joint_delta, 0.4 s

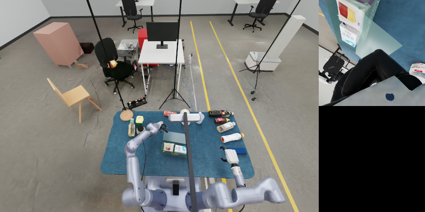R joints 5 -58 1 -103 -85 86 -9, 319 -397 193, 40 47 -79, 88 3 47, 70, tips -23 85 129, -37 143 142, -32 79 89, -45 82 71, -59 81 57. L joints -83 -82 -36 -49 -93 39 108, 544 43 178, -25 -75 -61, 88 8 -46, 56, tips -2 88 128, 14 136 146, 18 81 91, 33 83 75, 50 82 65. Camera -69 72 1285, 63 3 -77, 2 -100 -3

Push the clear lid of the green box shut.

R500500500500500500500504t500501499i500500500 L546424431626435486622498
